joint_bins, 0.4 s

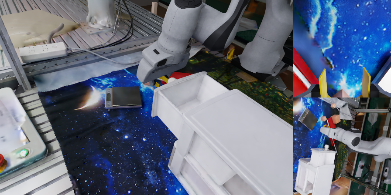R joints -1 26 -10 -137 -26 165 -33, 483 -97 67, 2 -20 -98, 100 6 1, 50. Camera 841 307 453, -45 -60 -66, -83 56 6

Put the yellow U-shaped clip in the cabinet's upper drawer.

129 82 148 132 171 76 111 137
